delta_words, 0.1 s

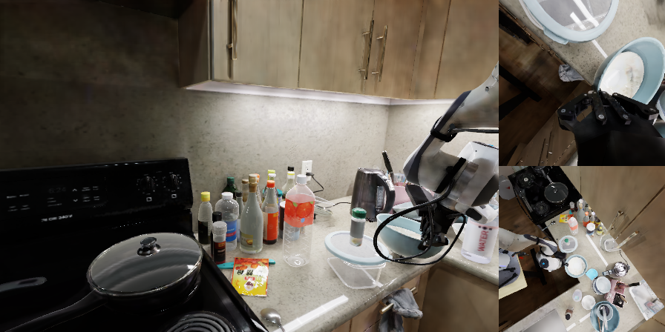R 548 383 687, -9 95 30, 27 -27 93, 4. Camera 490, 0 20 98, 100 -2 0

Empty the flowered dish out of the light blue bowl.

R right 8 up 35 away 10 tipaway 6 tipleft 12 close 4
